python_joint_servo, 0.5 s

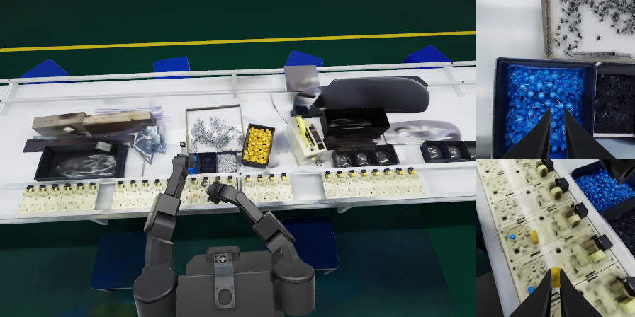R joints -27 4 41 -81 -24 23 55, 441 95 108, 32 63 -71, 89 -45 1, 8. L joints 45 -13 -32 51 34 17 -63, 629 201 80, 41 -5 -91, 3 -100 6, 15. Camera 37 -40 1329, 43 -2 -90, -6 -100 0
right.servo_j([-0.475, 0.067, 0.717, -1.420, -0.418, 0.406, 0.965])
right.gripper.move(0.008)
left.servo_j([0.789, -0.220, -0.551, 0.887, 0.598, 0.295, -1.102])
left.gripper.move(0.015)

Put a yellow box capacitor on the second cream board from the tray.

right.servo_j([-0.457, 0.045, 0.741, -1.369, -0.389, 0.402, 0.925])
right.gripper.move(0.000)
left.servo_j([0.882, -0.161, -0.540, 0.626, 0.619, 0.252, -1.038])
left.gripper.move(0.014)
